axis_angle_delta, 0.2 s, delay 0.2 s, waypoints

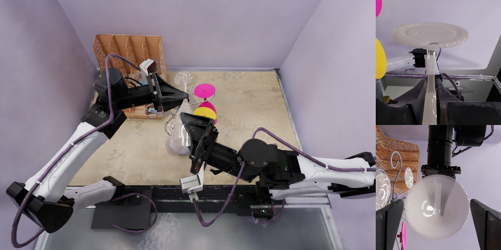R 112 18 437, 43 90 -4, 0 4 100, 88. L 215 20 436, 27 -96 -1, 4 0 100, 11. Camera -112 11 856, 48 -1 -87, -1 -100 0

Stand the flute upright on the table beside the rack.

right position: 0.1 -0.1 0.2; rotation: 0.81 0.51 -0.29 0.9; gripper: 8.9
left position: -0.1 0.0 0.0; rotation: 0.43 -0.87 0.24 0.8; gripper: 0.0
